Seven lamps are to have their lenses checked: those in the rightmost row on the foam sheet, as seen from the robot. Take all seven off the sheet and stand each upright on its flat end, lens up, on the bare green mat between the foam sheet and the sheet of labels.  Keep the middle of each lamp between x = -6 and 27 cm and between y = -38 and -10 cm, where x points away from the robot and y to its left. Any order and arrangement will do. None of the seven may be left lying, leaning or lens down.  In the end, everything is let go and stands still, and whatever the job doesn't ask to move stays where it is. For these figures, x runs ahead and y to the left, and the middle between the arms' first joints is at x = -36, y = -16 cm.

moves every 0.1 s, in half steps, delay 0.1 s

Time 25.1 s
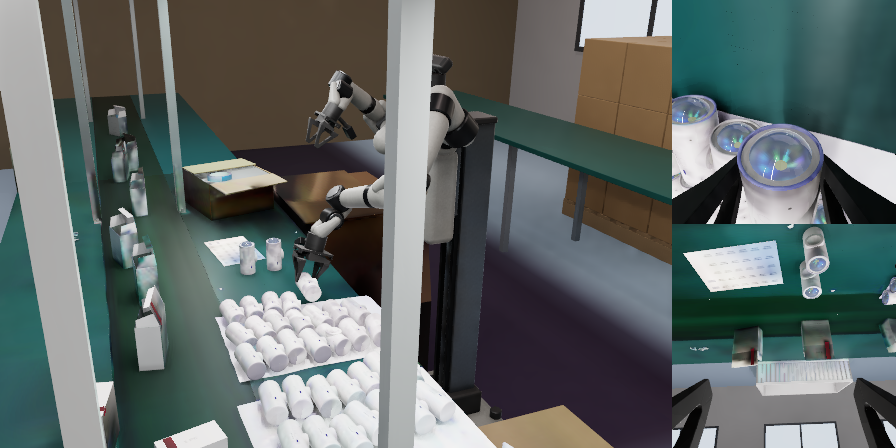C520 R479620762446581479533497406089e546618830 L477700673473593476588534533047e547617641

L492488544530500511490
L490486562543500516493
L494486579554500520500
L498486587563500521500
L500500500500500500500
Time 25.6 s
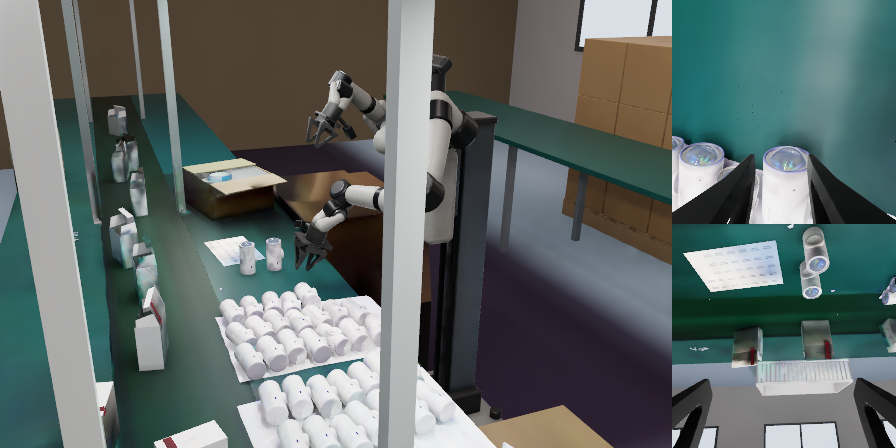C520 R479620762446581479533497406089e546618830 L473693690458590514583532546033e555622638

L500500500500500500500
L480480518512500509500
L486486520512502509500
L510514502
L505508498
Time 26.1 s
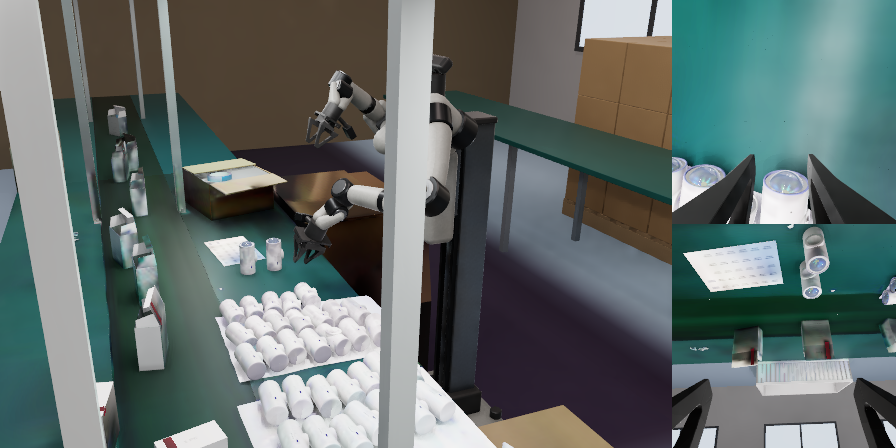C520 R479620762446581479533497406089e546618830 L472692690458589514583532545033e557624637

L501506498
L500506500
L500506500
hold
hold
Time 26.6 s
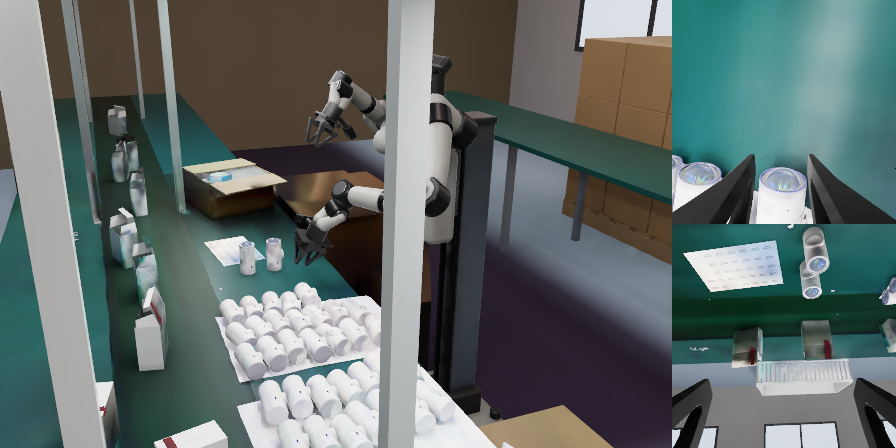C520 R479620762446581479533497406089e546618830 L473693690458590514583532546033e557624637

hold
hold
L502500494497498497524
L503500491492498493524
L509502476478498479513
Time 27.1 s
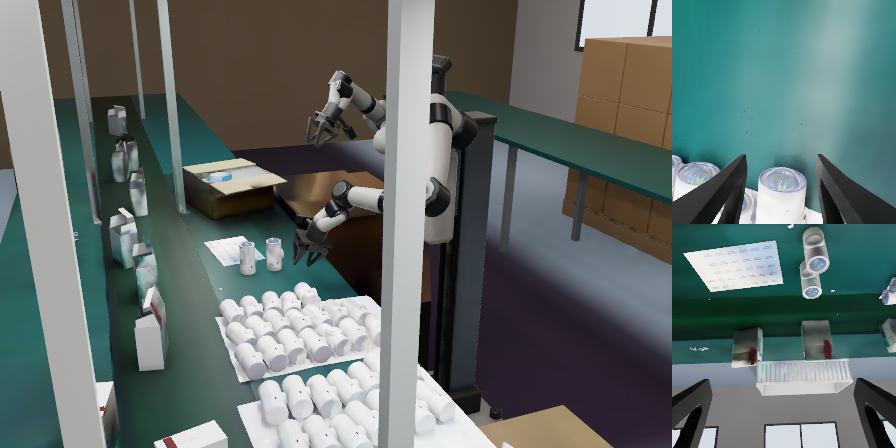C520 R479620762446581479533497406089e546618830 L474694689460591511583531546055e555622638

L509496465469498469500
L502486460464498470500
L500482460462500469500
L499486474472500477500
L490484486483500489500
